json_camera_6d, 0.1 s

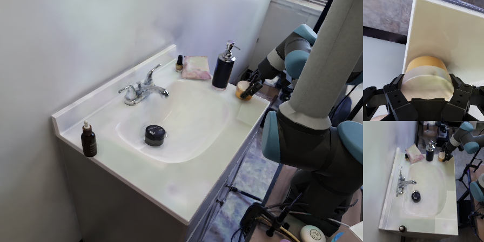R 244 -118 1034, -52 53 67, -31 62 -72, 69. Camera 603, 13 -73 -67
{"arm": {"position": [0.244, -0.118, 1.034], "rotation": [0.797, 0.583, 0.156, -0.309, 0.617, -0.724], "gripper": 0.069}}

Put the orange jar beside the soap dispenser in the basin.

{"arm": {"position": [0.248, -0.123, 1.028], "rotation": [0.800, 0.580, 0.152, -0.309, 0.616, -0.724], "gripper": 0.030}}
